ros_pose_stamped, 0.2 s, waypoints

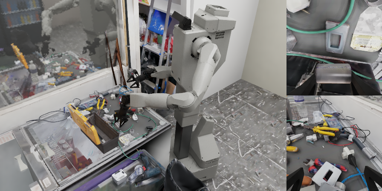R 451 -239 148, 94 1 -34, 1 -100 0, 89. L 669 180 97, 36 4 -93, -39 91 -12, 47. Camera 976 1559 1307, -28 -78 -56, -94 34 0
right_pose: {position: {x: 0.4514, y: -0.2394, z: 0.1483}, orientation: {x: -0.818, y: -0.005, z: -0.575, w: 0.002}}
right_gripper: {position: 0.0894}
left_pose: {position: {x: 0.6691, y: 0.1804, z: 0.0975}, orientation: {x: -0.209, y: 0.960, z: -0.020, w: 0.186}}
left_gripper: {position: 0.0467}

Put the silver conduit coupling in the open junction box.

right_pose: {position: {x: 0.4506, y: -0.2404, z: 0.1462}, orientation: {x: -0.818, y: -0.005, z: -0.575, w: 0.002}}
right_gripper: {position: 0.0892}
left_pose: {position: {x: 0.6943, y: 0.1061, z: 0.1019}, orientation: {x: -0.246, y: 0.953, z: -0.071, w: 0.161}}
left_gripper: {position: 0.0395}
